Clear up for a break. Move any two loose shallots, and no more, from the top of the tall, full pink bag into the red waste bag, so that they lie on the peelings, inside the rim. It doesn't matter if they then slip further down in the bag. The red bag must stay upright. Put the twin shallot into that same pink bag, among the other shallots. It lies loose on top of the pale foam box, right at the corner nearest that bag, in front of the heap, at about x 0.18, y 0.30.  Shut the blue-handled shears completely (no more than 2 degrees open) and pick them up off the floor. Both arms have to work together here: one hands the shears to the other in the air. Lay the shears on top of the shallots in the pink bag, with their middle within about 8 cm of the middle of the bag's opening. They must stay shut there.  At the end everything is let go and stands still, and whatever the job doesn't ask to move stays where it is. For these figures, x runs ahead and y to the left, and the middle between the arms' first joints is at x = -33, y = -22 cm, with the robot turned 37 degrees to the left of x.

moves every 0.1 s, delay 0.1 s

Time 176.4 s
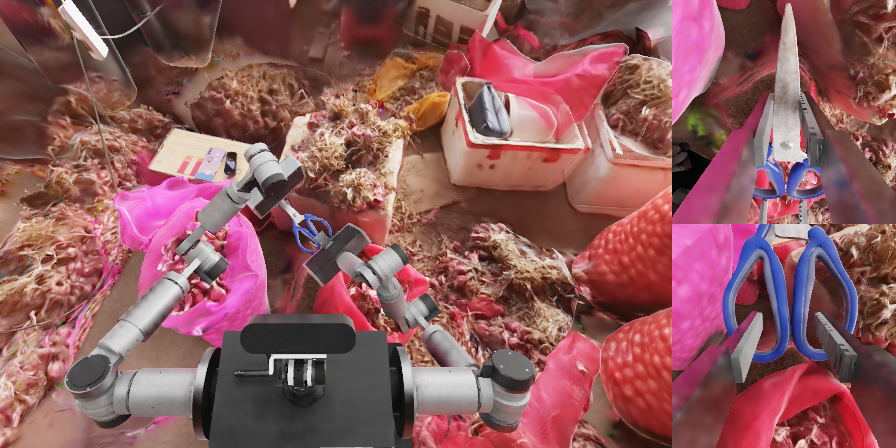C560 R491739378463567564573478565036e551749325 L469733400509597521571479567017e421702352

hold
R515497500500502499500e505500503
R546492498502506498500e515500509
R565490495503509498500e524501512
R553493495502508498500e519500510
R522498497501503499500e508500504
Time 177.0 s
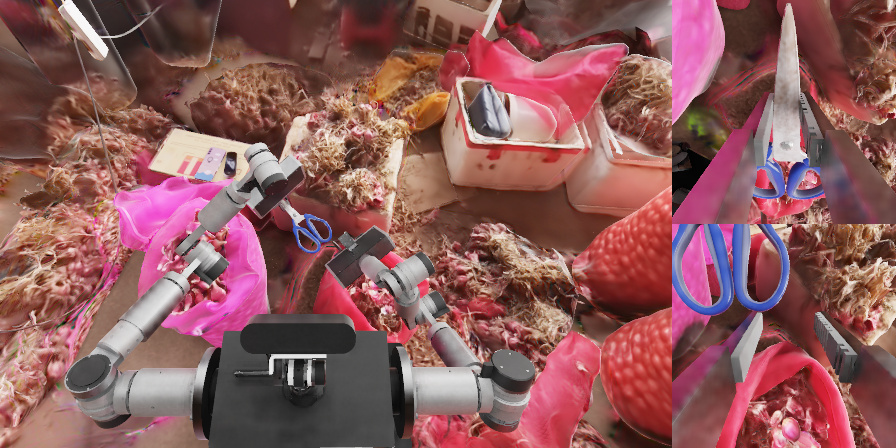C560 R510736377471566569578475557036e555749327 L469733400509597521571479567017e421702352

R504500499
hold
hold
hold
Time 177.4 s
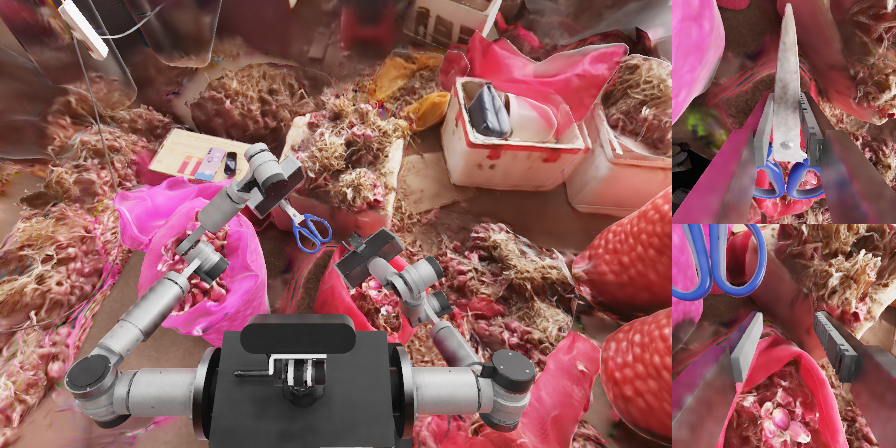C560 R513735376473566570579474555036e557749328 L469733400509597521571479567017e419702352

L496498499e497500501
L487493497498503497490e486501504
L476486495497506493490e472501507
L463479493498509491490e460502508
L452471489500511491490e451501506
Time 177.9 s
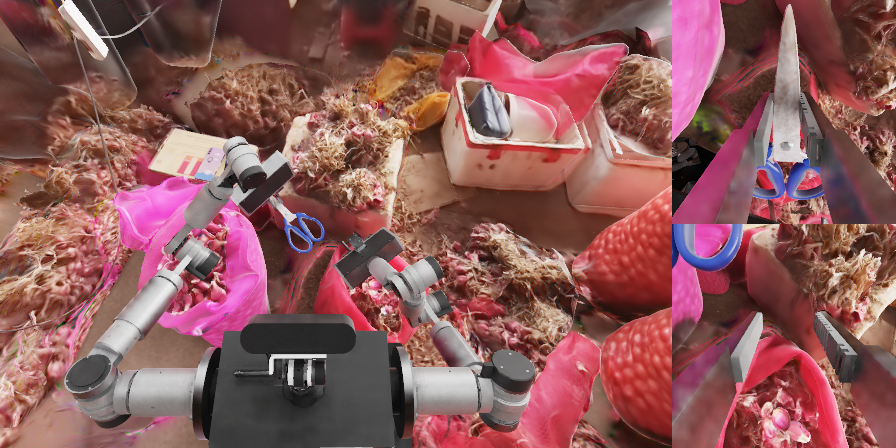C560 R513735376473566570579474555036e557749328 L462728398517597518573475563017e411702354

L443466484503513491490e445499504
L436464480507515493490e440498499
L433466476510515496490e440496495
L434470472512514499490e443496491
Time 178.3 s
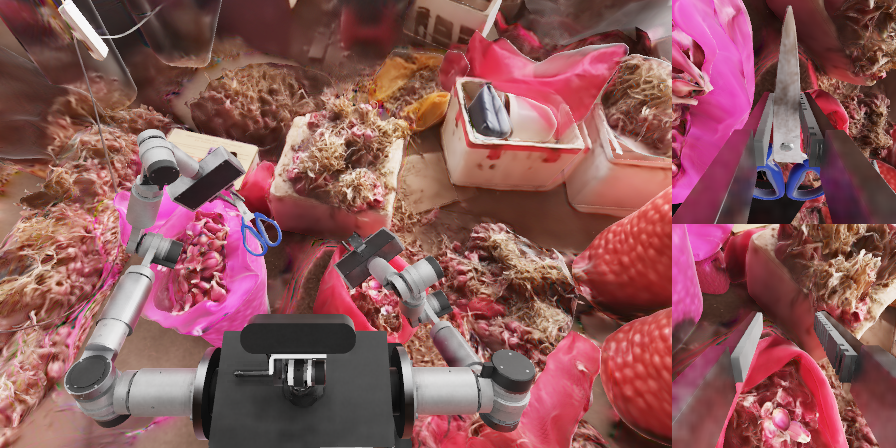C560 R513735376472566570579474555036e557749328 L437713391533592519582462544016e388702354

L438477472513512502490e449495488
L447483474512510504490e458496487
L460489479510507505490e469496489
L477495488506504503490e482498493
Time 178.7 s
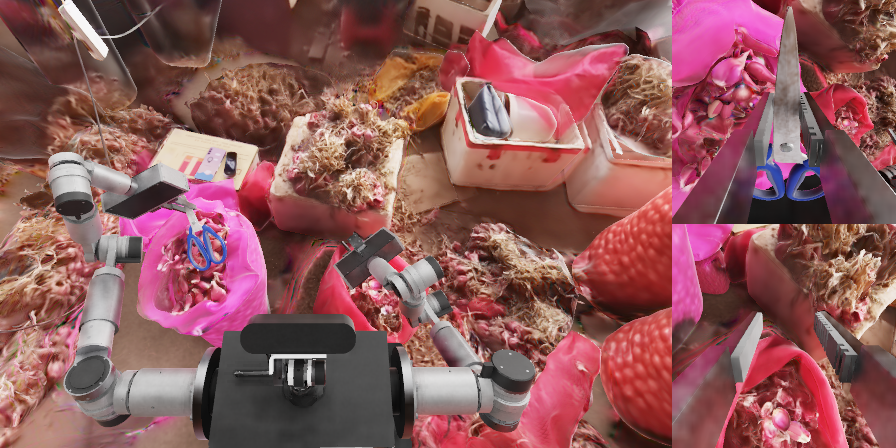C560 R513735376472566570579474555036e557749328 L410703378533589531590460519016e368700350

L492498496e493500497
hold
hold
hold
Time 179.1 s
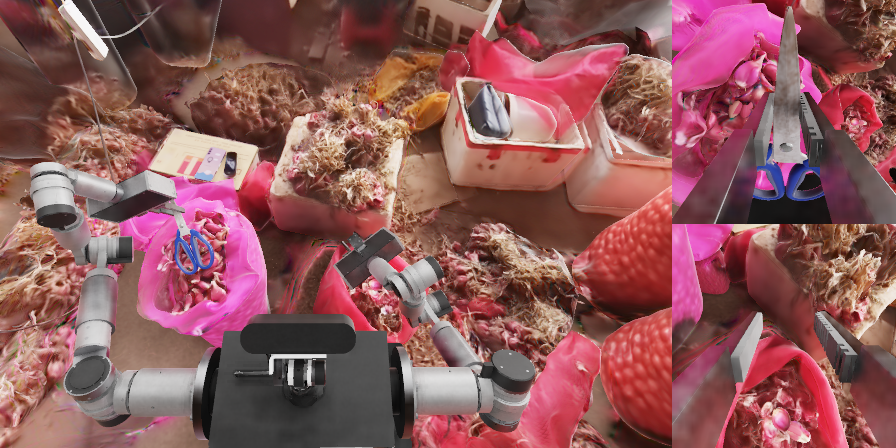C560 R513735376472566570579474555036e557749328 L408703377533589532590460517016e365699349

hold
L501503499500501502490e501500501
L504511499498504508490e504498502
L508521499496508514490e508496504
L509528497495511518490e511496505
L508532496494513522490e513495506
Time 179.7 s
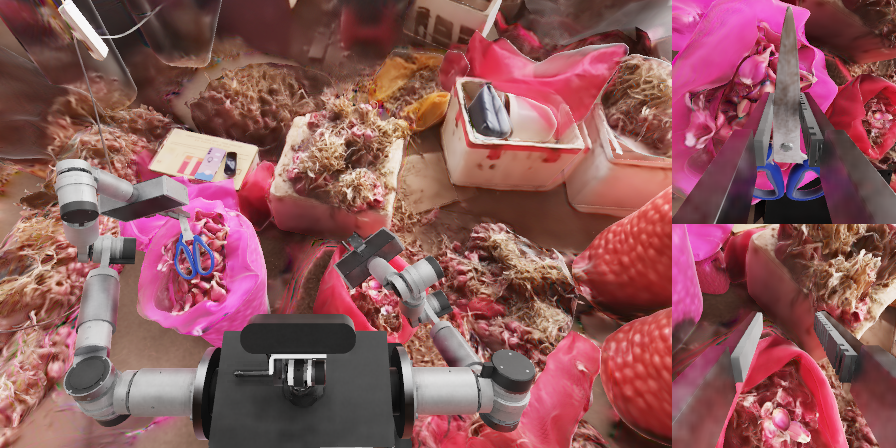C560 R513735376472566570579474555036e557749328 L411711376519595524597479508016e368698350

L506532496494513523490e515494507
L503530495494513522490e515495506
L500526495495512520490e514496505
L499520497497509516490e512497504
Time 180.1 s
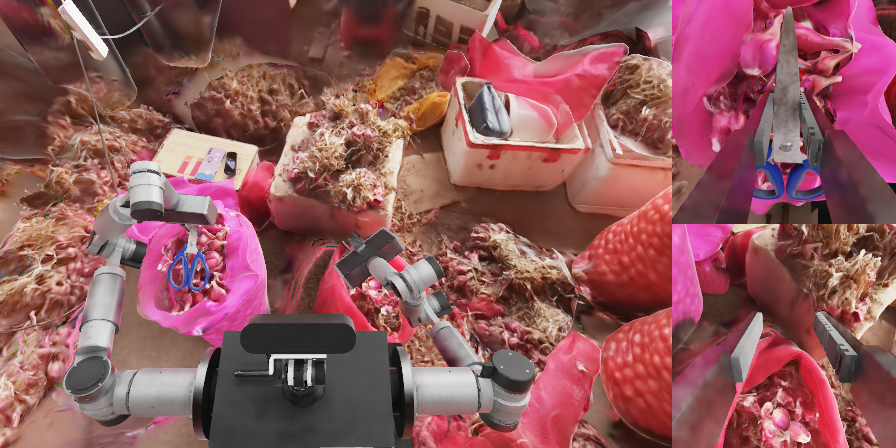C560 R513735376472566570579474555036e557749328 L412724374490598515599512489016e373696352

L499511499498505510490e507498502
L499504499499502504490e503498501
hold
hold
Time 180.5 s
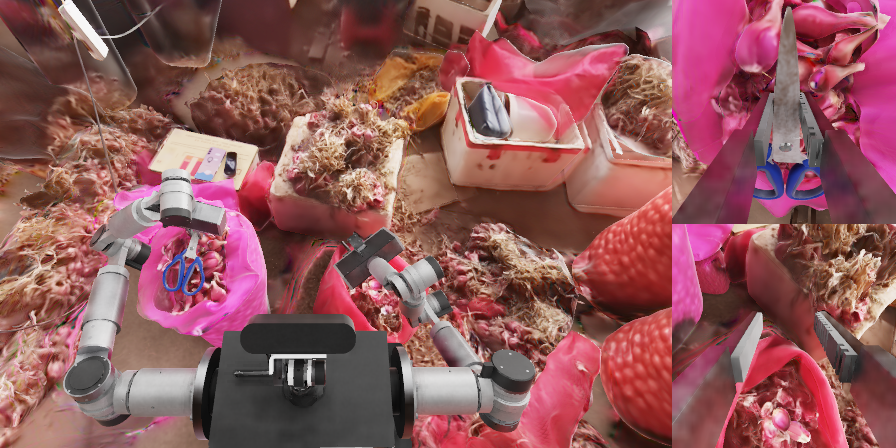C560 R513735376472566570579474555036e557749328 L412727373482597513597520484016e375696353

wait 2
L500509501e499506500
L500528501499499502490e498519498
L500532499e498521498
L500516499e498510499
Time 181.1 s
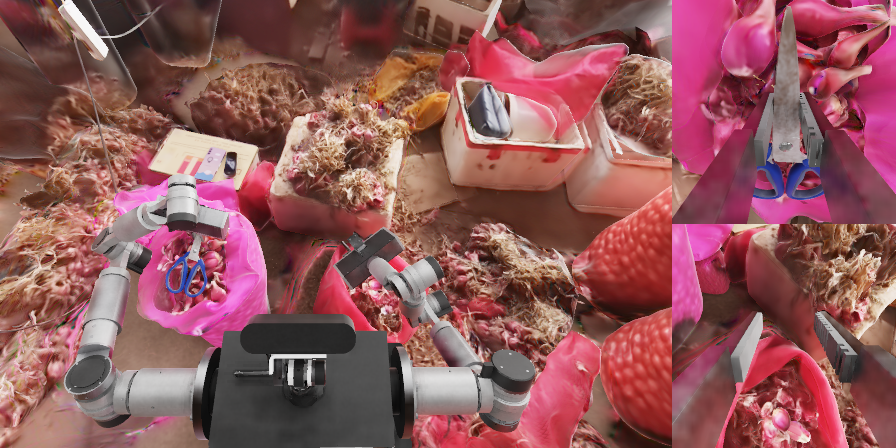C560 R513735376472566570579474555036e557749328 L412734374480597513596522484016e375699353

L499503500
hold
hold
hold
L500499500500500501514
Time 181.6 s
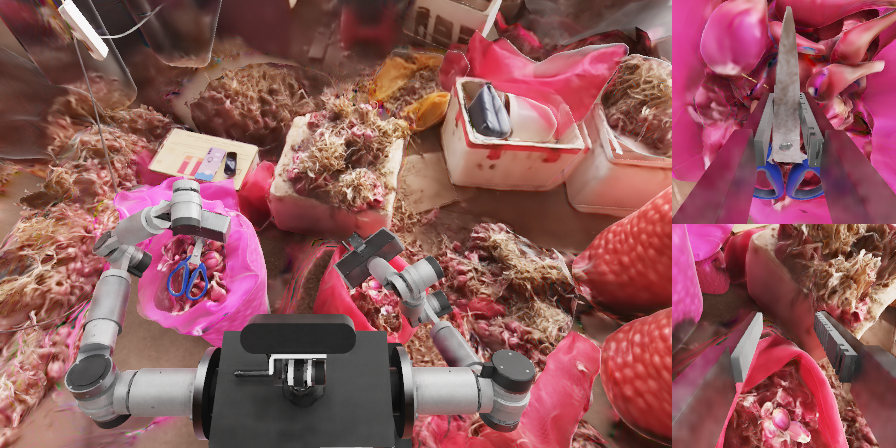C560 R513735376472566570579474555036e557749328 L412737373480597512596522484016e374702353

L500499500500500500512
L500500500500500500507
Le507506501
L501493499e509503502
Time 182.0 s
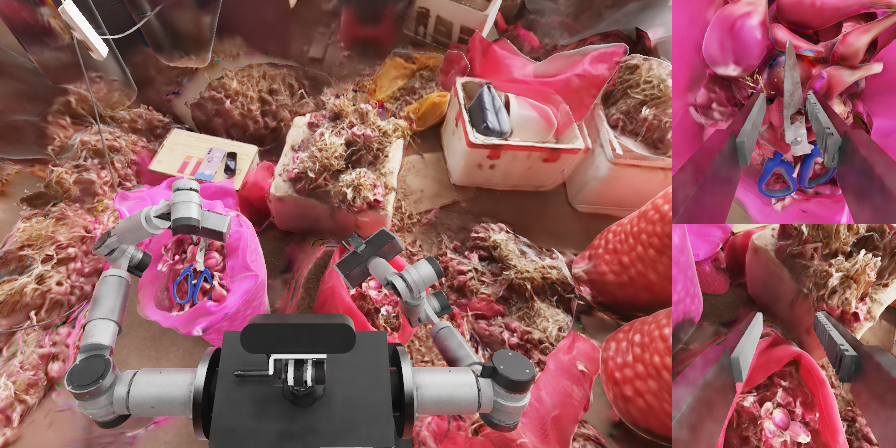C560 R513735376472566570579474555036e557749328 L412736374480597513596522484028e375701353

L503488498
L503486498
L503486498
L502492499
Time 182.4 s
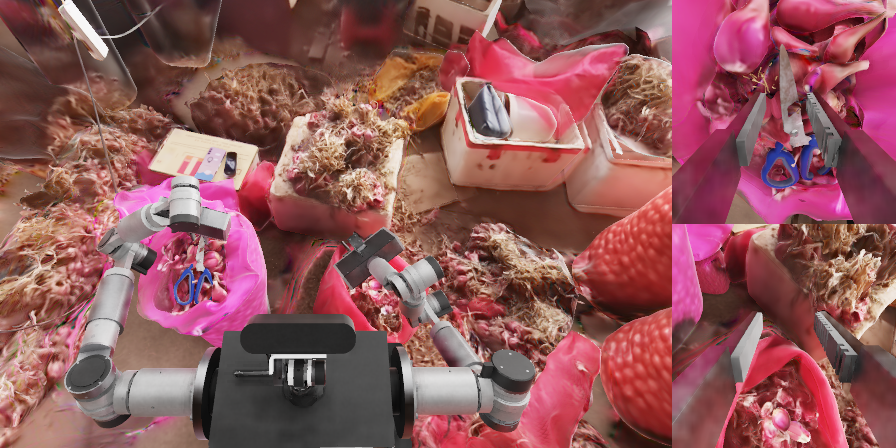C560 R513735376472566570579474555036e557749328 L413731373480597513596522484028e378699354

L502492499500500500540
L502488499500500500540
L503486499500500500531
L503487498500500500518
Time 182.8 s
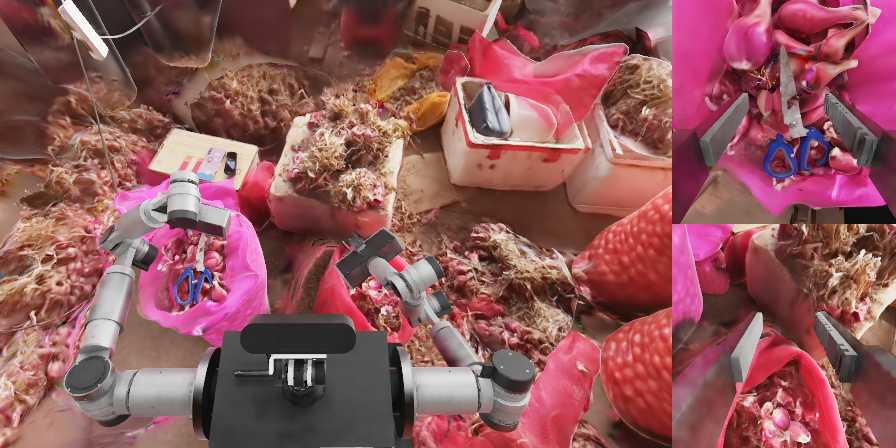C560 R513735376472566570579474555036e557749328 L414727372480597513596522484058e379697354

L503487498500500500505
L501492499
L500497500
hold
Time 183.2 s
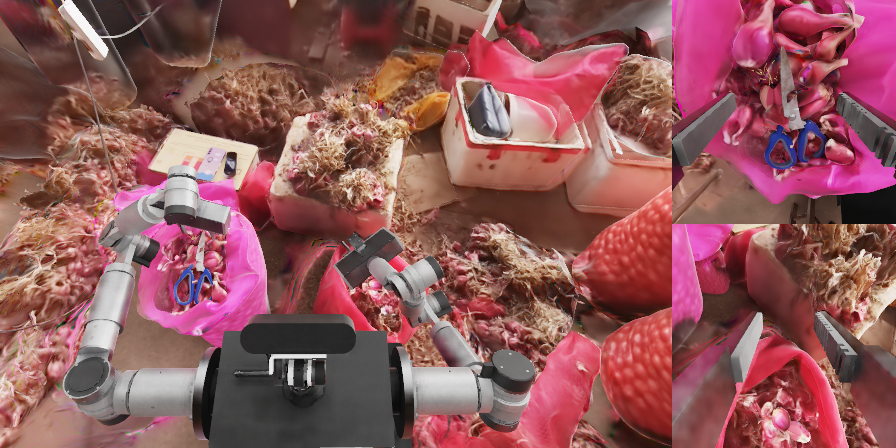C560 R513735376472566570579474555036e557749328 L415723372480597513596522484070e381693355

hold
hold
hold
hold
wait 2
